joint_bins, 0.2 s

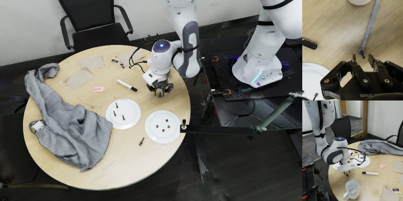R joints -10 47 -4 -139 -27 186 -59, 404 -59 40, -1 0 -100, -95 31 1, 40. Camera 546 524 925, -9 -53 -85, -99 16 0

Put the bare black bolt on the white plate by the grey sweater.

129 129 127 129 129 129 128 115
